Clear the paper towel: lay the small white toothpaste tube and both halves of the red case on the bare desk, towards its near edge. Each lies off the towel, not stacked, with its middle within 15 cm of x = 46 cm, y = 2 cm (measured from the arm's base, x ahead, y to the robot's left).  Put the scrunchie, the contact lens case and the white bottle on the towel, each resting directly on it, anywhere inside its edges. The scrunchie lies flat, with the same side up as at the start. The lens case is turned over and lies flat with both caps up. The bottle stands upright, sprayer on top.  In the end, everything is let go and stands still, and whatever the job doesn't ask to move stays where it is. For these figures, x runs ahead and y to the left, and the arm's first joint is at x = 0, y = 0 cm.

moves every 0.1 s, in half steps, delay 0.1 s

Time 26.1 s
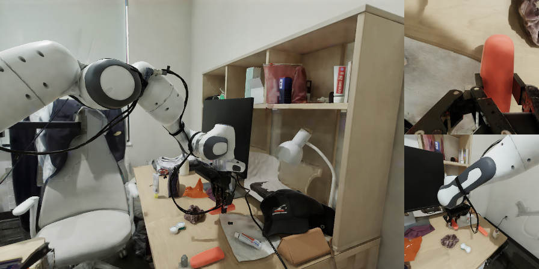C507 R521601438499600499453500588039e441485366

R501500506
R501500506
R501500506
R503500505
R503500503
R503500503
R505500503
R503500503
R503500503
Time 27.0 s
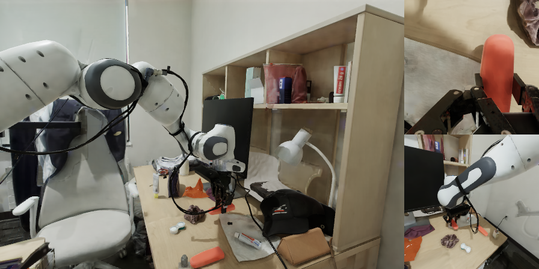C507 R521601438499600500453500588039e441485366

hold
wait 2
R486500475500496498490
R470500450500490498490
R456500428500488500490
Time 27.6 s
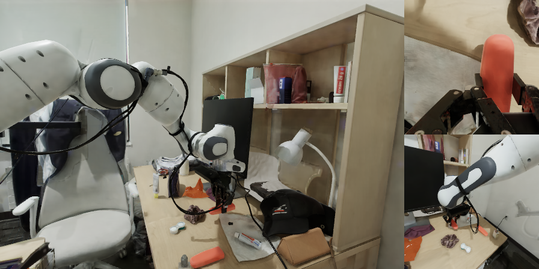C507 R521602438500600500452500588039e441484365

R442494411498486500490
R434488403498486500490
R427484398498484500490
R437484416498488500490
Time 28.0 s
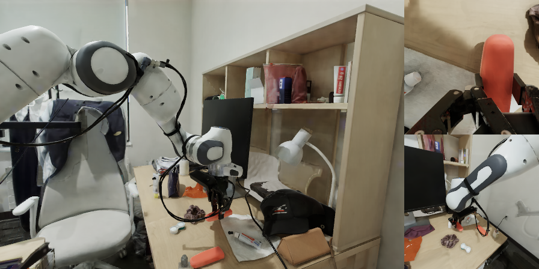C507 R517603428500600501446499584039e439477361

R435484415498488500490
R436488412498486499490
R432492405498484499490
R444492419498486499490
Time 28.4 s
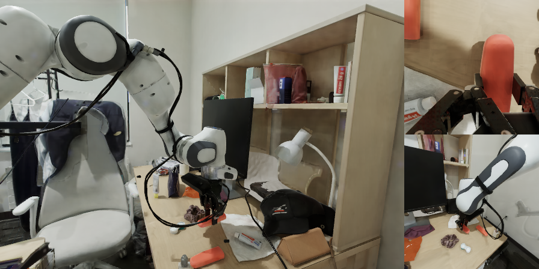C507 R509603418499600501441499581039e436468356

R447500424498488499490
R453504433498490499490
R457510438498490499490
R465510449498490499490
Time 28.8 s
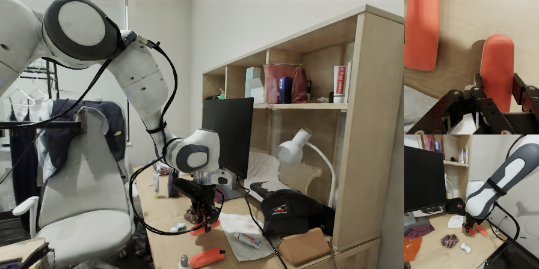C507 R503604408499600501437499578039e434462352

R472512459498492499490
R480512468498494499490
R484512475
R489512478
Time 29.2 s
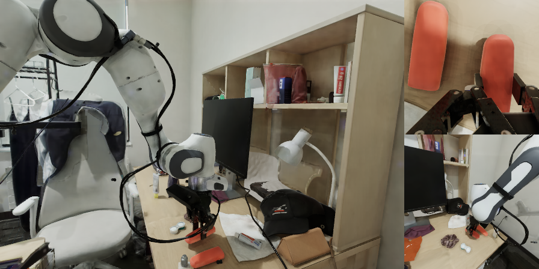C507 R500607404499600501435499576039e434461351

R492510483
R494512485
R497514488
R497518488
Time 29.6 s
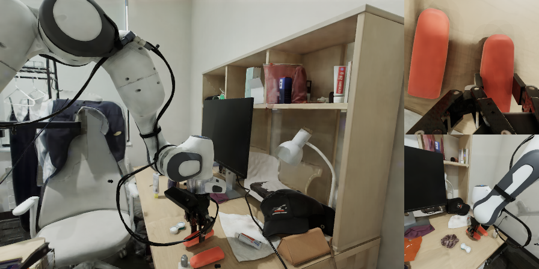C507 R498608402499600501434499576039e434461351

R498516490
R500514492
R501510494
R503508493
